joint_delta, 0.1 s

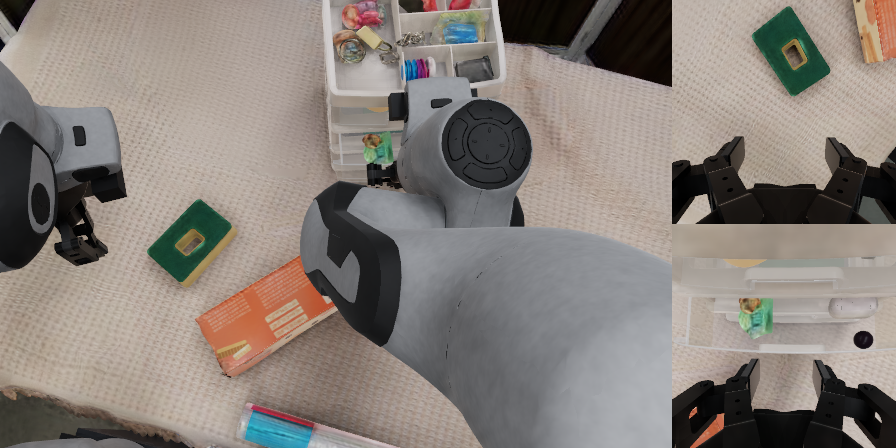R joints 87 8 -57 -150 27 173 -57, 465 -42 121, 32 12 -94, 29 -96 -2, 47. L joints 27 -29 -16 -169 -12 140 39, 310 326 151, 0 0 -100, -88 -47 0, 71. Camera 131 -15 843, 33 7 -94, 22 -98 0

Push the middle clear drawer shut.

R359543653537606539410500 L500500500500500500500499
